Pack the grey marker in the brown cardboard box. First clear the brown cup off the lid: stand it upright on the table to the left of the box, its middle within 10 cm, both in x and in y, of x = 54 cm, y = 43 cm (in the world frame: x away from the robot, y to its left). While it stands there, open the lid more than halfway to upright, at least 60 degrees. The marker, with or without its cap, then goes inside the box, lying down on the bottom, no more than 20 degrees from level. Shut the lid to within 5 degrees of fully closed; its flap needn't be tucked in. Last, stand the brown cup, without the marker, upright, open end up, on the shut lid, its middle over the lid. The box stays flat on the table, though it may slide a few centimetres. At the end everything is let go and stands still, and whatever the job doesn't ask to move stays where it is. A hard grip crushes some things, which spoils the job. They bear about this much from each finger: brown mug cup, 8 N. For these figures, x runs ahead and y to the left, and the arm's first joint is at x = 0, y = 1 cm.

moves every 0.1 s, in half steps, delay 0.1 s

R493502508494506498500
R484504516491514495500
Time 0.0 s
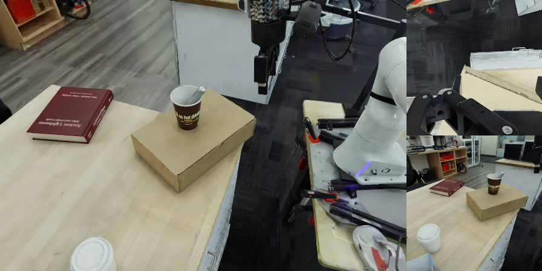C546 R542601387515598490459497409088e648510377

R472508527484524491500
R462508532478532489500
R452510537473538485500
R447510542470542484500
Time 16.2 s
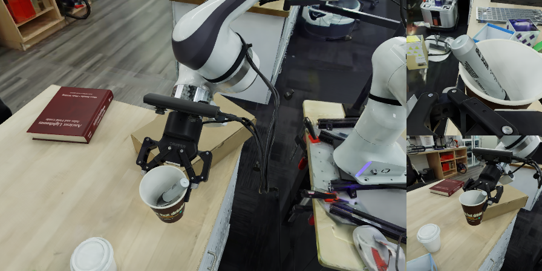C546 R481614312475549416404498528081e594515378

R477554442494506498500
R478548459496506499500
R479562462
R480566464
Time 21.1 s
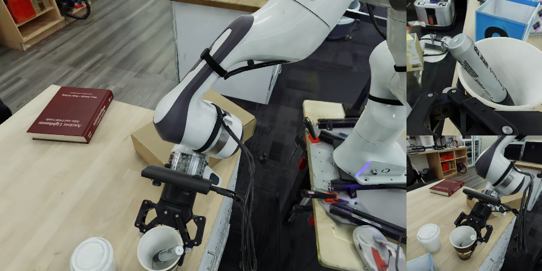C546 R477643295473547416405500530081e573529371

R498496499
R500496500
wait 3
R502498501500500500507
R502498501500500500507
R502498501500500500505
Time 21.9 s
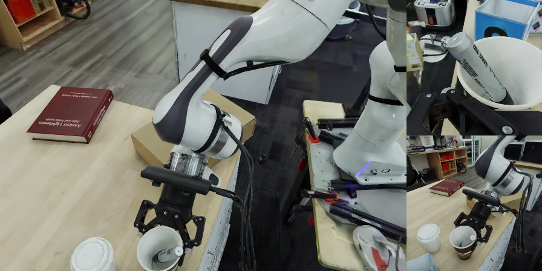C546 R477643295473547416405500530086e573529371

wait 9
R505496512
R507496523
R514492542
R523488558
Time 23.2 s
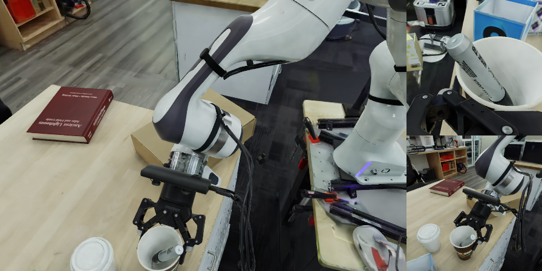C546 R476643296473547416405499531088e573528372

R533474572500496500500
R542462583500492500500
R542466566500490500500
R550462567506484502500
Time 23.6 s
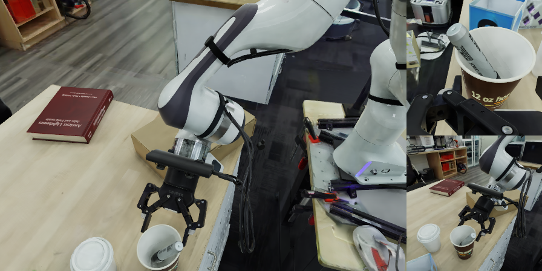C546 R478640307471548417405498532088e577525375

R558462567510480501500
R557466558511480499500
R561462564515476501500
R568462568519470500500
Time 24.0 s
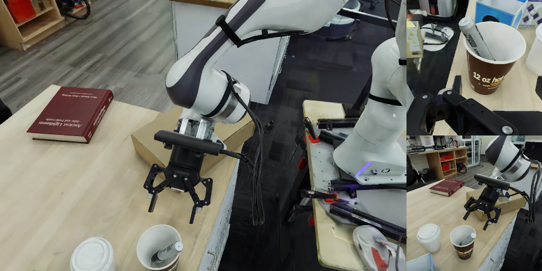C546 R482636314475551418403493525088e583521377

R562466560519472500500
R565466565521472500500
R570468571525468502500
R566474563521472499500
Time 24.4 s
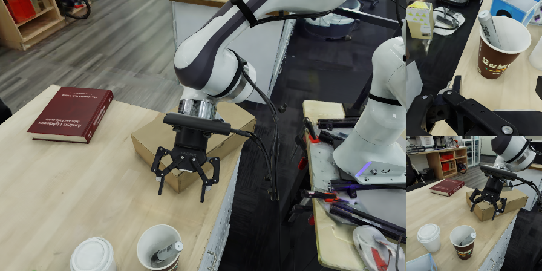C546 R488631323483559421402486510088e590516379

R568476568523470499500
R573478574527468500500
R566486563523474499500
R568492570525472500500
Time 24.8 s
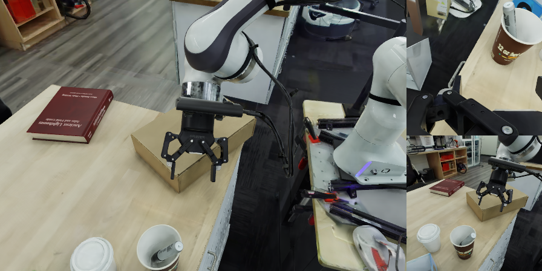C546 R494627333492568427402481494088e597513380

R572498576527468500500
R564504567523472499500
R565506572525470502500
R569512579528466505500
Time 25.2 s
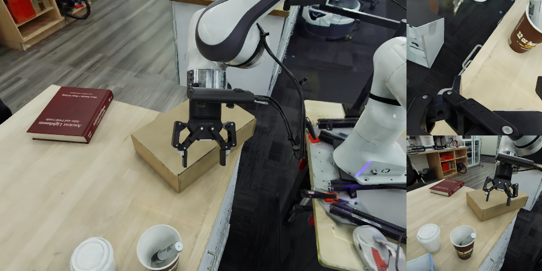C546 R501626341498576435404480479088e603511381

R562512568524470504500
R564514573526468504500
R568514581528464505500
R561514572524470504500
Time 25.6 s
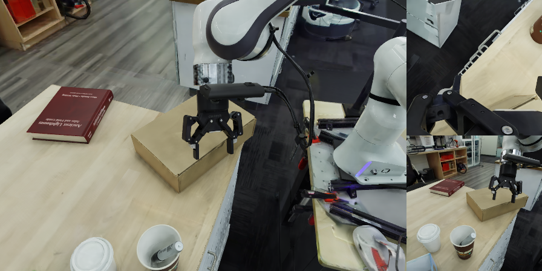C546 R508627350503583445409479463088e608510382

R563512577526468504500
R568514583527466507500
R560512574525470506500
R563512579527468507500
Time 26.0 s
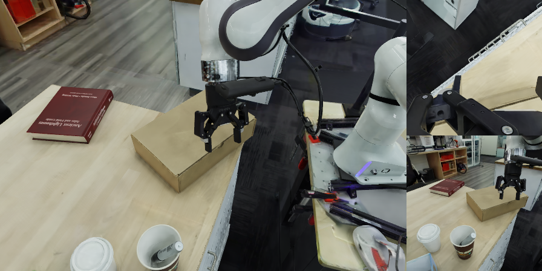C546 R514629359507589455417481448088e613509382

R562514587531466508500
R553514576527472507500
R556514581529470509500
R558516588530466510500
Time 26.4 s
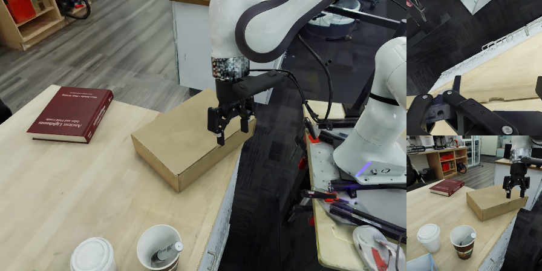C546 R521630368509594467426484435088e619508382

R551514577527470509500
R555512583529470509500
R556512586530468510500
R551510577529472509500
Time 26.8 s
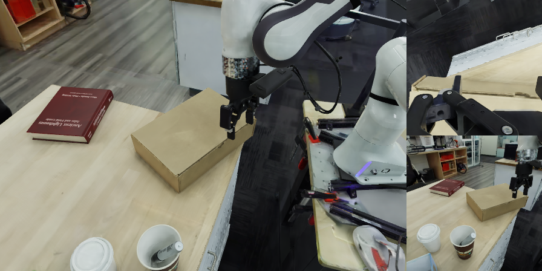C546 R528633379508598481438490422088e626508381

R548508572527472509500
R544506567525474508500
R538506563523476507500
R534506557520480504500
